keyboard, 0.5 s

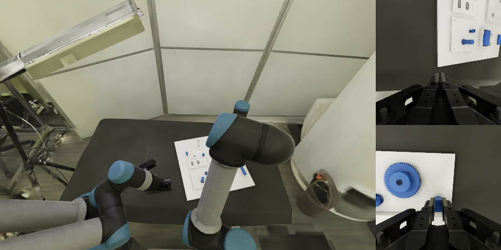R 295 916 692, 0 100 0, 96 0 26, 11. L -76 806 320, 52 85 13, 82 -53 20, 1. Camera 959, 1 75 66, 100 -2 0

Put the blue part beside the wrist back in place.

R> s1 x8 L> x1
